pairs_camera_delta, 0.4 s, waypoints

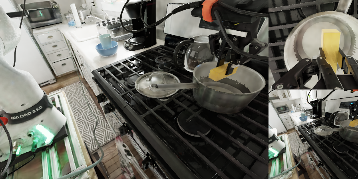R 265 -62 386, 11 79 60, -42 -51 75, 27. Camera 385, -11 -78 -62

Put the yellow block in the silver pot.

position x=+31 y=+37 z=+55 rotation rx=+2.5 ry=+10.7 rz=+8.3 grip=-27
